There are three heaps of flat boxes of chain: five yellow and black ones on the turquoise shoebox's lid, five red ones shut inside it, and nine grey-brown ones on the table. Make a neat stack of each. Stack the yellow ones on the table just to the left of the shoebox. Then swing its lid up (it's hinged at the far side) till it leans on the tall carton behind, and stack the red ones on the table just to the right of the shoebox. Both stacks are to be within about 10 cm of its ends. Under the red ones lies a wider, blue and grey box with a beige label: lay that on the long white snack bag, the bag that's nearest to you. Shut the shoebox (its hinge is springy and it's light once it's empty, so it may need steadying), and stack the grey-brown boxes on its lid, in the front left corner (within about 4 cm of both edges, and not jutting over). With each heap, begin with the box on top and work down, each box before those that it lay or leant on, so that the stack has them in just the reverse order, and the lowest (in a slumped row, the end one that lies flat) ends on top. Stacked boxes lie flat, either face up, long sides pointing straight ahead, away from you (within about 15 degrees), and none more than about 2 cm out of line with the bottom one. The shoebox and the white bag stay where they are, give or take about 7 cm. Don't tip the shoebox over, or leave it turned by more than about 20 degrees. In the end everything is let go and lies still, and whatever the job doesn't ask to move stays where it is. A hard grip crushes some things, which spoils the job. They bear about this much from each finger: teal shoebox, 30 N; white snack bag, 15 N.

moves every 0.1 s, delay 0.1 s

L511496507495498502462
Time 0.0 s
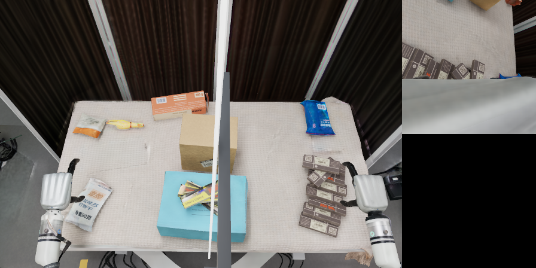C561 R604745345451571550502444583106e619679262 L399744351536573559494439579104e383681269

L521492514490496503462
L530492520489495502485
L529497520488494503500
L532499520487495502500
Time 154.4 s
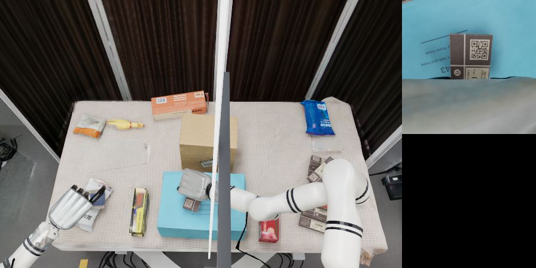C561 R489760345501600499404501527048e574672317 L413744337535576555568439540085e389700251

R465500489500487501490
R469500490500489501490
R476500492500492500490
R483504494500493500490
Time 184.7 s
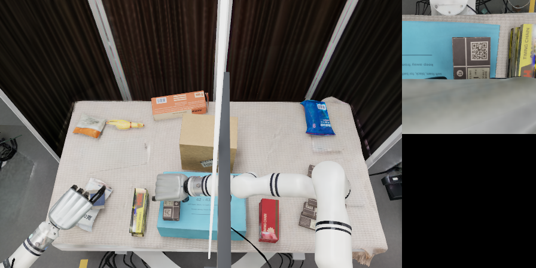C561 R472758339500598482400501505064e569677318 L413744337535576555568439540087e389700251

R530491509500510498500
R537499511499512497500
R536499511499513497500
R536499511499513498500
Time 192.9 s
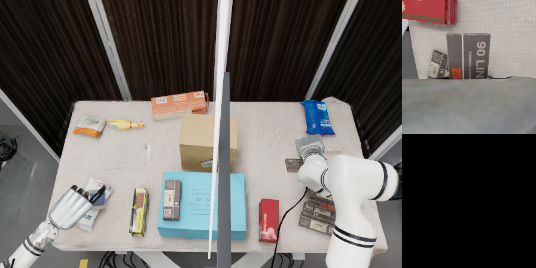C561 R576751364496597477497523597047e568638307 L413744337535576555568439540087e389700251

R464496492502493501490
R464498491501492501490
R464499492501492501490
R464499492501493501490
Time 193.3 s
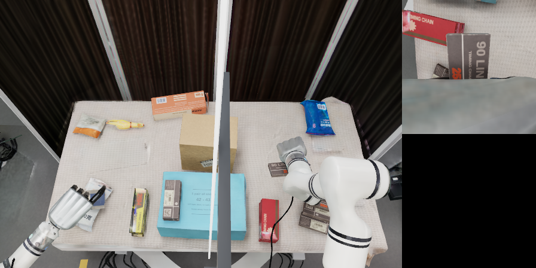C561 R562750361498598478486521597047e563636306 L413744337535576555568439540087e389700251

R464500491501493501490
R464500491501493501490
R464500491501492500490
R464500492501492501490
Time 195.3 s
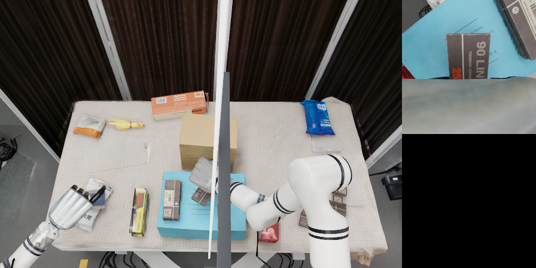C561 R497750346503600492413506550047e552645312 L413744337535576555568439540087e389700251

R465501492503482501490
R465501491503482502490
R466501491502483502490
R468502492502484502490
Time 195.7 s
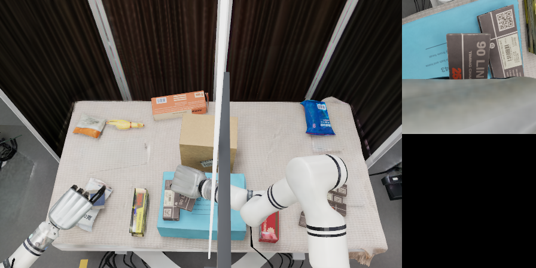C561 R483750342502600497404503526047e552649314 L413744337535576555568439540087e389700251

R472502494502486501490
R478502495501489501490
R484505496501491501490
R490509498501493501490
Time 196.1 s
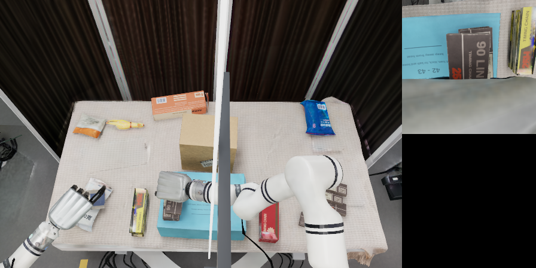C561 R473751340501600500400501509047e552654316 L413744337535576555568439540087e389700251

R493511498500494500490
R495507499500496500490
R498505500
R500506500
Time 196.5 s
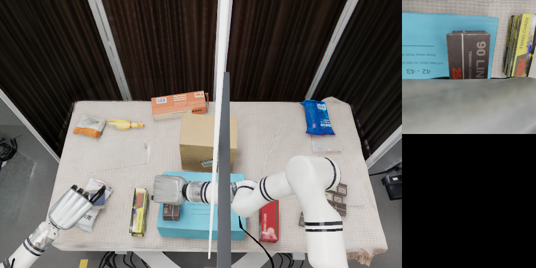C561 R471754340501600500400501503047e554659318 L413744337535576555568439540087e389700251

R500508500
R500508501
R500507501
R500504501
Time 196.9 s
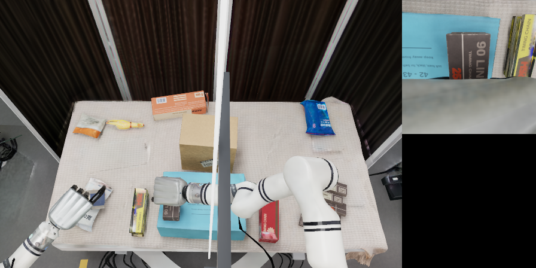C561 R471757340501600500400501503047e553661318 L413744337535576555568439540087e389700251

R500502501
hold
hold
hold
R501500501500501500524
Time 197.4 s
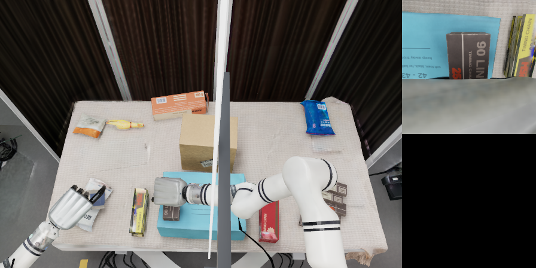C561 R471758340500600500400500503047e553661319 L413744337535576555568439540087e389700251

R501500501500501500524
R500500500500500500515
R500500499500500500505
hold
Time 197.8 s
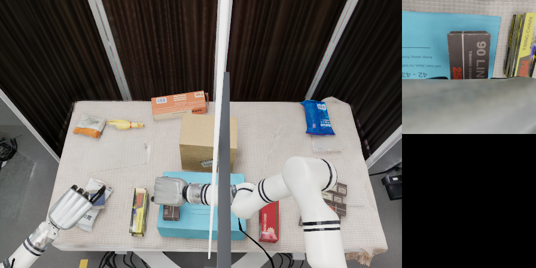C561 R471758340500600500400500504060e553661319 L413744337535576555568439540087e389700251

hold
hold
R501486501500501500510
R503472501499503500510
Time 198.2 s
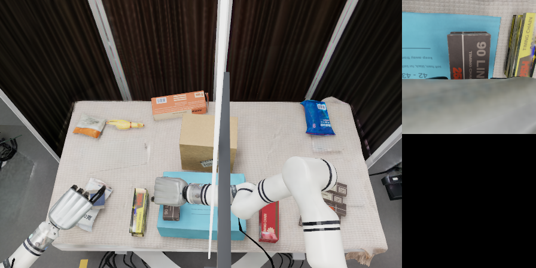C561 R471757340501600500400501504061e553660318 L413744337535576555568439540087e389700251

R516476505499507500507
R530490506499510499500
R538500507498512498500
R536499508498513499500
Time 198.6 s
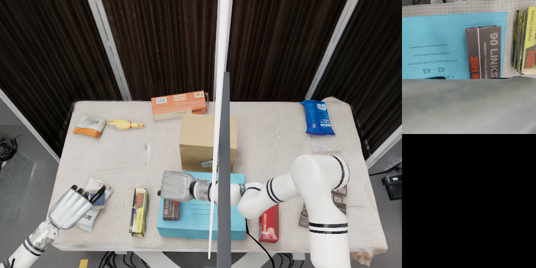C561 R481750341501600498401502516066e556651315 L413744337535576555568439540087e389700251

R536499508499513499500
R537500508499513498500
R537500508498513499500
R536499508498513499500
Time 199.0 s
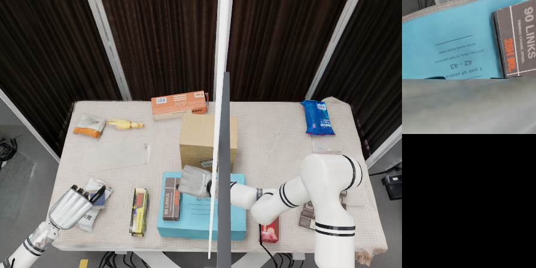C561 R495750344502600495406504533066e560647313 L413744337535576555568439540087e389700251

R537500508498513499500
R536500508498512499500
R537500508498512498500
R537500508499513499500
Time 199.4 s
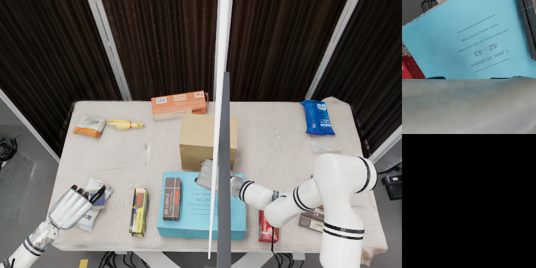C561 R509750347503600492413507548066e565645311 L413744337535576555568439540087e389700251

R537500508499513499500
R538501507498513499500
R537500507498513499500
R537501507498513499500
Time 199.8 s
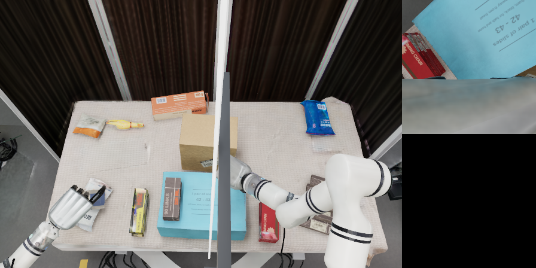C561 R524750349503599489422509563066e570643309 L413744337535576555568439540087e389700251

R537501507498513499500
R537501507498513498500
R537502507498513498500
R536503506498512499500
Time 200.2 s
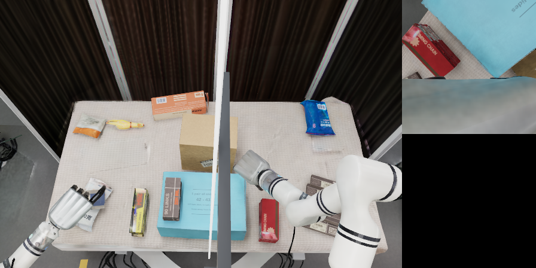C561 R538750352503599487435512575066e574641307 L413744337535576555568439540087e389700251

R537503507498512499500
R538503507498513499500
R538504507498513499500
R537504507498513498500
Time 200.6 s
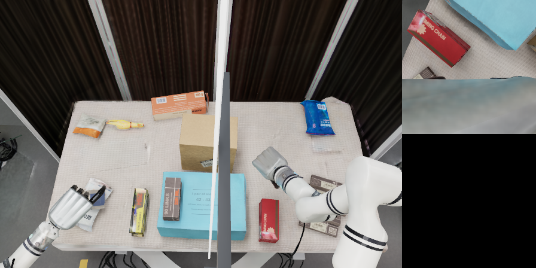C561 R552752354501599484448515584066e577640305 L413744337535576555568439540087e389700251

R537505507498513498500
R536505506499512499500
R537506506498512499500
R537506506498513499500
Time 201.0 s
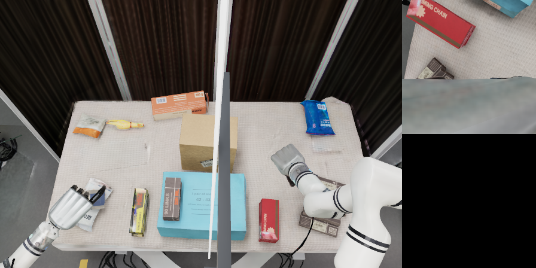C561 R566754357500598481464518591066e579641304 L413744337535576555568439540087e389700251

R536507507498513499500
R536508506498513498500
R535510505498512498500
R534511505498512499500
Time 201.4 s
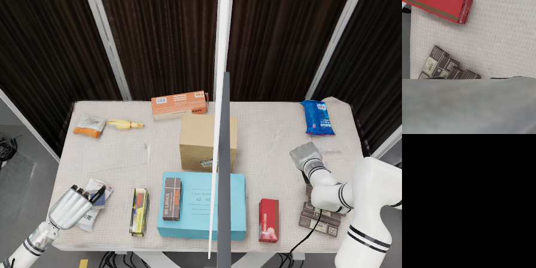C561 R579756360499598480479520596066e580642305 L413744337535576555568439540087e389700251

R535513505498513499500
R535515505498513499500
R532517504497512499500
R532518503497512499500
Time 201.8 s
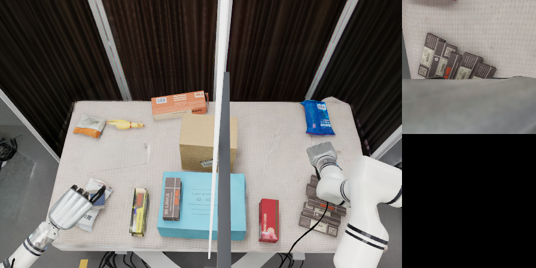C561 R594761363497597477498522597067e580647308 L413744337535576555568439540087e389700251

R529521504498512499500
R528524503498512499500
R516516500498507500500
R512516500498507500500
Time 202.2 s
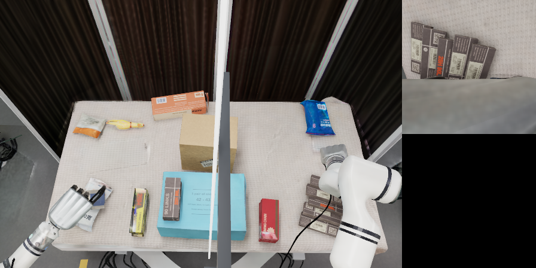C561 R604769364495597476512525596067e579655312 L413744337535576555568439540087e389700251

R512519502499508499500
R511521500498507499500
R505513499499504500500
R504511499499504500500
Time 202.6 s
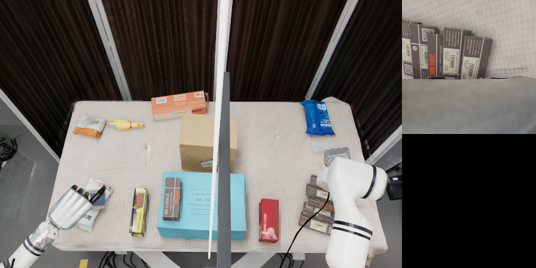C561 R608775365493597475520526594067e576661315 L413744337535576555568439540087e389700251

R503511500499504500500
R502512499499504500500
R501510500
R501509500500503500500
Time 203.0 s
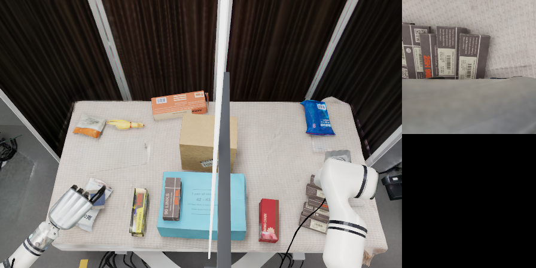C561 R609778365493597475525526593067e574665316 L413744337535576555568439540087e389700251

R501509499499503500500
R501509499499503500500
R500507500
R500505499
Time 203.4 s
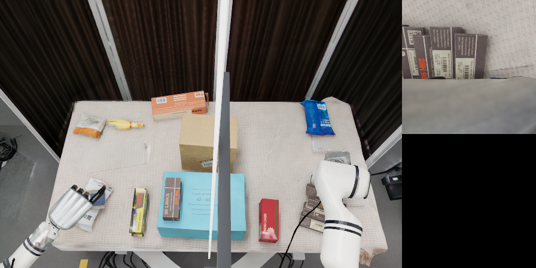C561 R609781365492596475528526592067e572667317 L413744337535576555568439540087e389700251

R500502499
hold
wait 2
R500509498
R499518495
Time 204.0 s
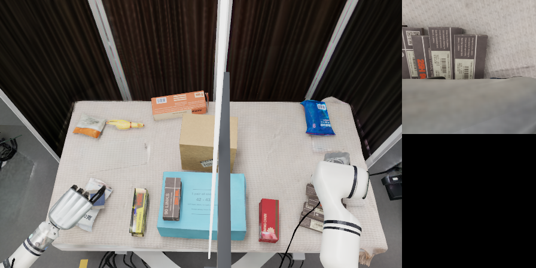C561 R609782365492596475528526592067e572669317 L413744337535576555568439540087e389700251

R498523492
R498522493
R499513497500501500460
R499506498500501500460
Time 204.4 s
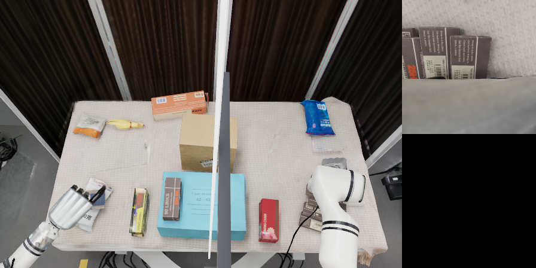C561 R609790363491596474529527592050e573675318 L413744337535576555568439540087e389700251

R500500500500500499481
R500500500500500499486
R500500500500500500486
R500500500500499500486
